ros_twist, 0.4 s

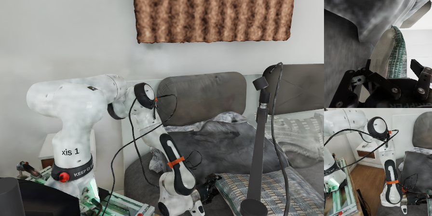R 525 -367 96, 89 -45 -10, 8 -7 99, 88. Camera -457 -546 830, 84 43 -33, 45 -89 0

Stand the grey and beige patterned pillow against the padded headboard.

twist: {linear: {x: 0.022, y: -0.011, z: -0.002}, angular: {x: 0.00, y: 0.00, z: 0.00}}
gripper: {position: 0.088}
